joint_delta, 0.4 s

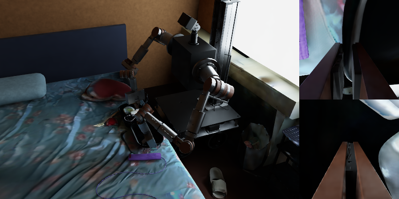R joints -57 77 50 -100 42 107 -40, 331 -122 28, -4 17 -98, 97 22 0, 0. L joints -116 -65 127 -108 -61 116 -63, 363 328 59, -35 -10 -93, -2 -99 12, 7. Camera 821 1538 1290, -28 -78 -56, -94 34 0

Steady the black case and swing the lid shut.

R500501499503499501501500 L354438615536441632321496
